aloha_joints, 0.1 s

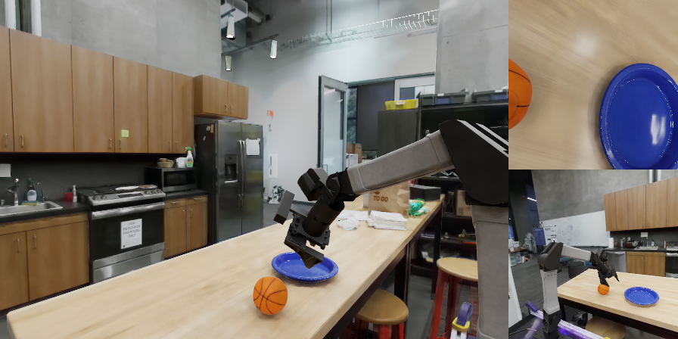R joints -19 96 73 -27 3 -45, 391 -178 131, 59 -27 -76, 26 -83 49, 72. Camera 84 473 406, 61 -79 -7, -79 -62 2
[-0.331, 1.669, 1.268, -0.464, 0.060, -0.790, 0.97]

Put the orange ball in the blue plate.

[-0.245, 1.740, 1.434, -0.685, 0.088, -0.474, 1.00]
